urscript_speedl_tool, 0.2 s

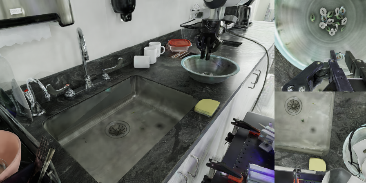R 307 300 790, -1 100 -2, 59 -1 -81, 21. Camera 572, -2 52 86, 100 3 0

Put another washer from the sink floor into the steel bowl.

speedl(in_tool([0.114, 0.005, 0.082, 0.00, 0.02, -0.07]), a=5)
rq_move(255)
